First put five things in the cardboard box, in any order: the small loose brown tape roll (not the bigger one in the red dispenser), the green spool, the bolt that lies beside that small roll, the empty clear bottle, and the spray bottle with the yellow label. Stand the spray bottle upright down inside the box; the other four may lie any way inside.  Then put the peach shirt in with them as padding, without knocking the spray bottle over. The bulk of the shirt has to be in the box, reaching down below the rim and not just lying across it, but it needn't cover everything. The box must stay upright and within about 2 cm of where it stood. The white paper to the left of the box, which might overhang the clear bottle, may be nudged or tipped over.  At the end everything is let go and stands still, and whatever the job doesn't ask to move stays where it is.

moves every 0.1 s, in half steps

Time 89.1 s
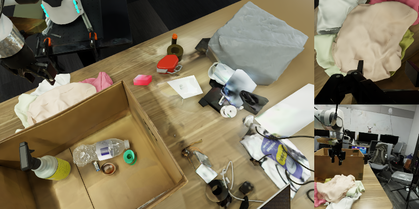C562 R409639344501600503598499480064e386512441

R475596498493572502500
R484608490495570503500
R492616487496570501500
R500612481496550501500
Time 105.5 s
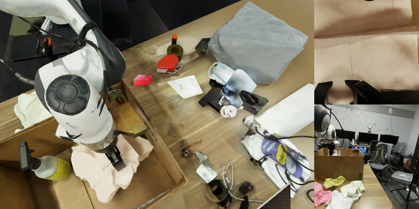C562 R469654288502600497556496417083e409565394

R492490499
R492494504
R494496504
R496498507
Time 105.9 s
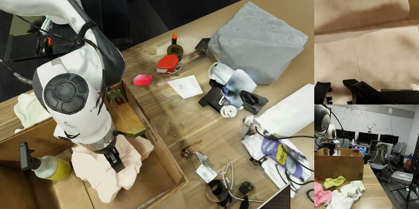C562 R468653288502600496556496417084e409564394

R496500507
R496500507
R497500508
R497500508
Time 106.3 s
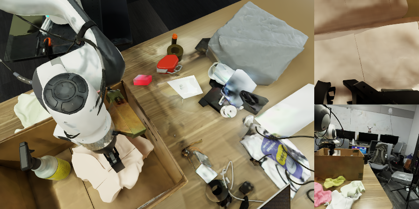C562 R468653288502600496556496417084e409564394

R498468506
R499434504
R497388508
R499356510
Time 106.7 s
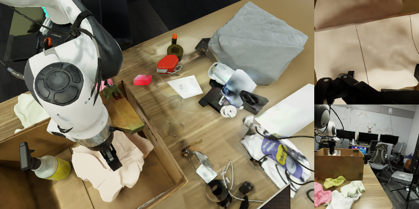C562 R467644288500600495556496417084e409560395

R497338520
R497334528506500496500
R494342538506500494500
R490348543506498494500
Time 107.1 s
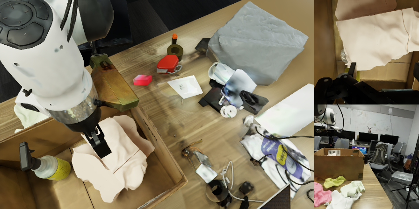C562 R464618291499600495555497417084e407549400

R490368543504498493500
R490386541504496493500
R497432533507496492500
R505470523507496492500
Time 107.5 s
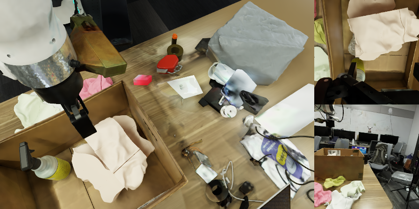C562 R461601295499600495555496416084e405541405

R510498514507496492500
R514510509506496494500
R515510507506496494500
R515504505504496493500
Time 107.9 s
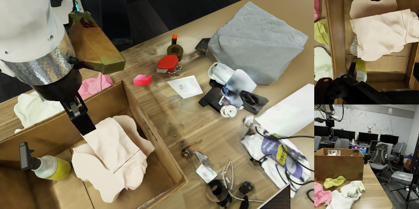C562 R461601297499600496555497417084e405540405

R514502503504498493500
R511502499502498494500
R507502498
R504502495
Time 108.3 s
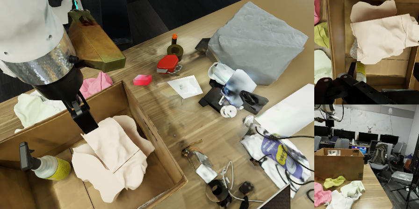C562 R462601297501600497556497417084e405541405

R504502495
R504502495
R504500495
R502498494
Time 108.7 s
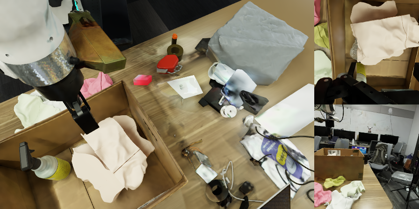C562 R462601297502600498556497417084e405541405

R502498494
R502498494
R502500494
R501500496
hold
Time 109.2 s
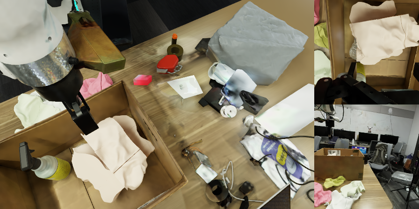C562 R462601297502600497556497417084e405541405

hold
hold
hold
hold
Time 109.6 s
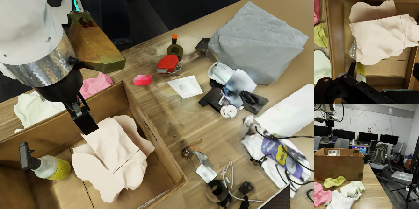C562 R462601297502600497556497417084e405541405

hold
hold
hold
hold
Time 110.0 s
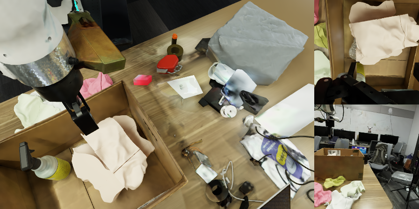C562 R463601297502600497556496417084e405541405

hold
hold
hold
hold
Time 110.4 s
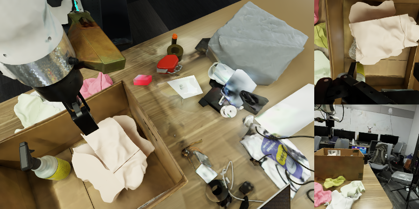C562 R463601297502600497556496417084e405541405

done
